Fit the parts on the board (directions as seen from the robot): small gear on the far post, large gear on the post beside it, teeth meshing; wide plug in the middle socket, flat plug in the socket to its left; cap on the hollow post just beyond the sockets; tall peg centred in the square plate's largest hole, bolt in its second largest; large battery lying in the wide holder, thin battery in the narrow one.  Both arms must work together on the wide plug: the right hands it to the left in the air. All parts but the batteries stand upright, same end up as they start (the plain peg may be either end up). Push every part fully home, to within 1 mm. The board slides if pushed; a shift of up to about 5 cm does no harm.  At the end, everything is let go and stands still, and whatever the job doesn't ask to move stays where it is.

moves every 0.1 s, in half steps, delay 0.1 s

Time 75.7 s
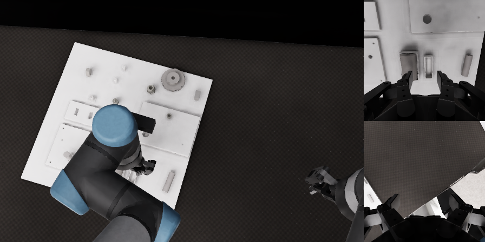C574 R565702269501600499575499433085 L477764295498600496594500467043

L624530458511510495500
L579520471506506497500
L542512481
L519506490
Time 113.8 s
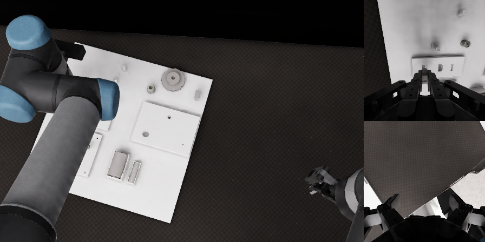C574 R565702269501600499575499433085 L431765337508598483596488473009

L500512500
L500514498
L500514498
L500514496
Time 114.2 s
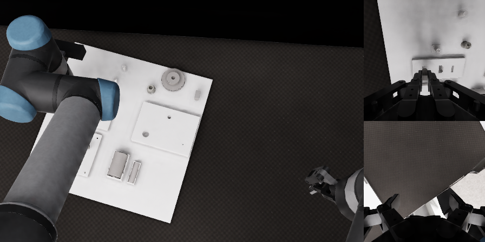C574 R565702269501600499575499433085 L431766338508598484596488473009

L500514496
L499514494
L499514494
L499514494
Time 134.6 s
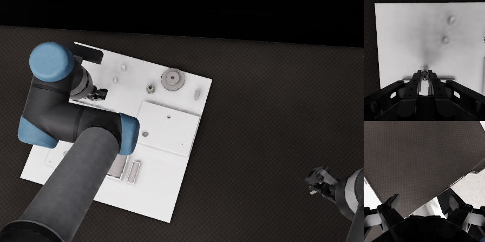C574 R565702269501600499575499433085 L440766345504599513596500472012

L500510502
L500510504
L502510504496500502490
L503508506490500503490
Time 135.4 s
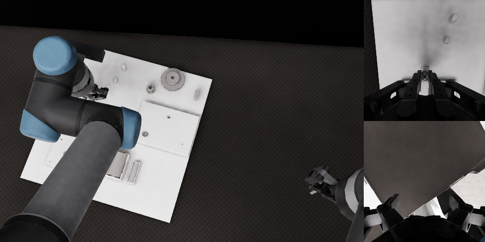C574 R565702269501600499575499433085 L440768345502600506596500472012

L502506504488500503490
L502504502492500503490
L502504502
L502504502
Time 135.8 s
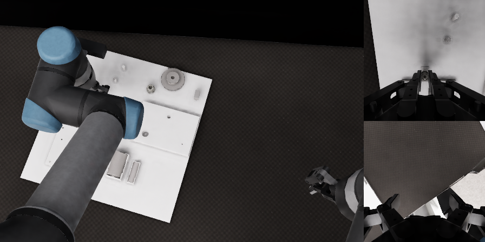C574 R565702269501600499575499433085 L440768345501600502596500472012

L502504502
hold
hold
hold
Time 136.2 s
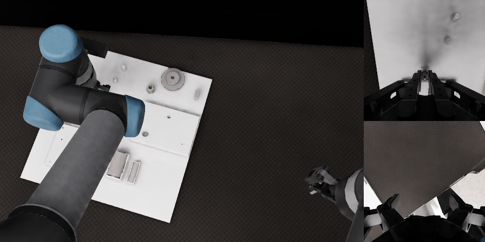C574 R565702269501600499575499433085 L440769346500600500596500472012

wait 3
L500502500
L500504500
L500504500
L500504498
L500504498500500500516
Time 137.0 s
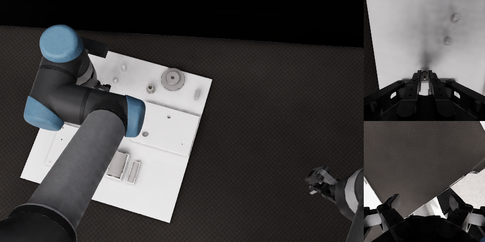C574 R565702269501600499575499433085 L440769346500600501596500472012

L500502498500500500516
L500500498500500500516
L500498498500500500516
L500492498500500500510
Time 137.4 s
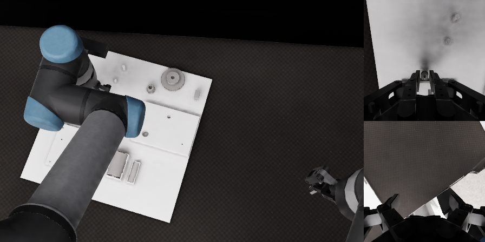C574 R565702269501600499575499433085 L440769346500600501596500472028

L500486498
L500478498
L500474500
L500470500
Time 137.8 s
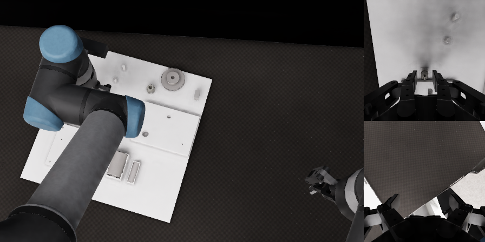C574 R565702269501600499575499433085 L440768345500600501596500472028

L500466502
L500464502
L500464502
L500470502
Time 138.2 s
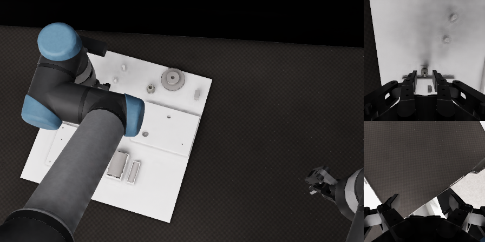C574 R565702269501600499575499433085 L440765345500600501596500472028

L500476504
L500482504
L500486504
L500488504
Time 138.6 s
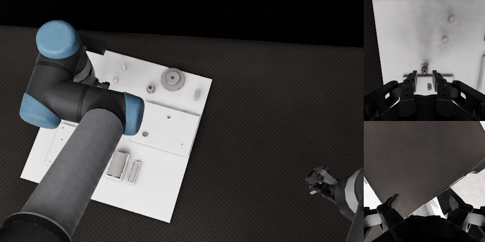C574 R565702269501600499575499433085 L440764345500600501596500472028

L500488504
L500490502
L500492502
L500496500
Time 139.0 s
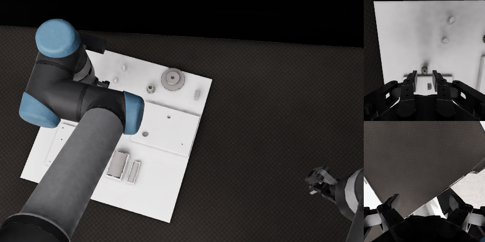C574 R565702269501600499575499433085 L440762346500600501596500472028

hold
hold
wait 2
L546506513
L647516533
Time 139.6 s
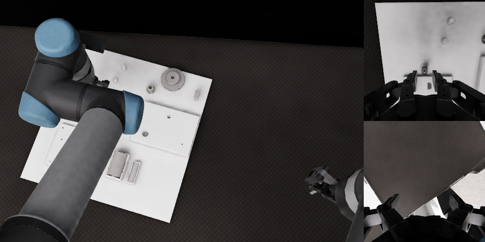C574 R565702269501600499575499433085 L441762346500600501596500472028

L751528544498500500500
L730528538
L727528528
L657522514
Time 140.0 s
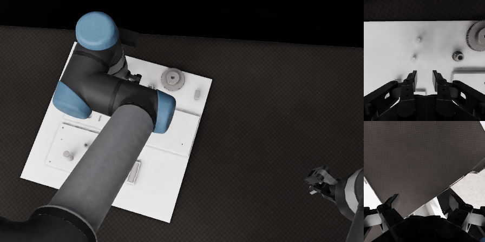C574 R565702269501600499575499433085 L465764351500600501596500472028

L601518506
L557512502
L528510499
L512508499
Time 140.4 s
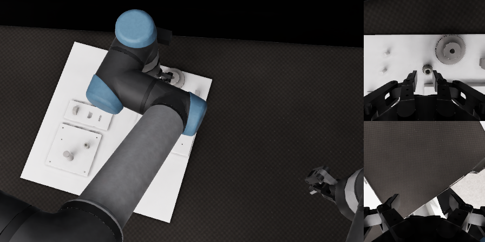C574 R565702269501600499575499433085 L477765352500600501596500472028

L506508499
L502506500
L500506500
hold
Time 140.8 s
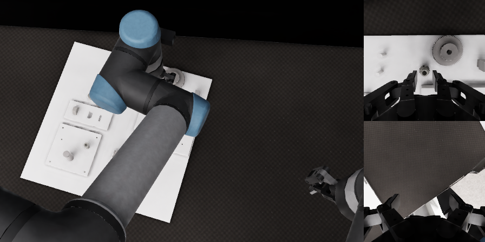C574 R565702269501600499575499433085 L478766352500600501596500472028

hold
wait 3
L498506500
L498522500
L498530500
